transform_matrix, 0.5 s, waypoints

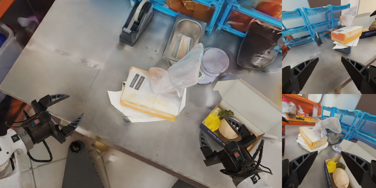R 340 -218 162, 81 46 -38, 56 -80 22, 72. L 355 206 114, 73 -57 -38, -66 -73 -16, 79. Camera 110 -39 1028, 33 5 -94, 14 -99 0
right matrix: 0.197 0.558 0.806 0.340 0.391 -0.799 0.457 -0.218 0.899 0.225 -0.376 0.162; gripper: 0.072
left matrix: 0.190 -0.662 0.725 0.355 -0.371 -0.732 -0.571 0.206 0.909 -0.161 -0.385 0.114; gripper: 0.079

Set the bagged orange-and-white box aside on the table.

right matrix: 0.149 0.583 0.799 0.328 0.394 -0.776 0.493 -0.105 0.907 0.241 -0.345 0.118; gripper: 0.069
left matrix: 0.065 -0.799 0.598 0.351 -0.510 -0.541 -0.668 0.091 0.857 -0.261 -0.443 0.117; gripper: 0.073
